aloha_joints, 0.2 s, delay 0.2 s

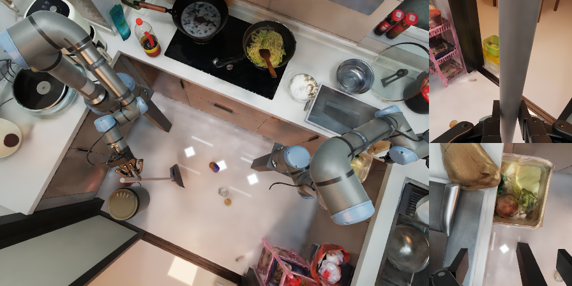R joints -133 -79 -119 -68 88 38, 206 -870 1015, 3 -7 -100, -99 -15 -2, 88. L joints 148 -83 -147 15 77 8, -409 188 1035, -61 -57 -55, -69 73 0, 21. Camera -243 -147 2030, 14 6 -99, 40 -92 0
[2.590, -1.444, -2.561, 0.266, 1.351, 0.134, 0.23, -2.315, -1.381, -2.077, -1.183, 1.539, 0.664, 1.00]

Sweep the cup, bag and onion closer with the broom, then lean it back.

[2.265, -1.502, -2.567, 0.344, 1.519, 0.084, 0.00, -2.491, -1.488, -2.069, -1.150, 1.573, 0.717, 1.00]
